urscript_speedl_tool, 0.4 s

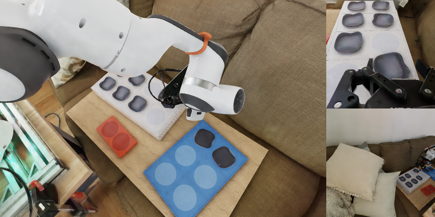R -43 595 431, -61 57 55, 67 0 74, 87. Camera 880, -9 86 50, 99 11 0

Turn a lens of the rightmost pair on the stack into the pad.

speedl(in_tool([-0.001, -0.001, -0.001, 0.00, 0.00, 0.00]), a=5)
rq_move(1)
